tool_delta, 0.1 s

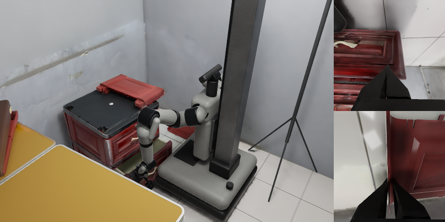R 409 1463 1712, -9 99 6, -80 -11 60, 11. L -186 1267 1168, -40 84 37, -64 3 -77, 0. Camera 1483, 0 56 83, 100 0 0

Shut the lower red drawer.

R500504479501500500489 L467502523499497503500
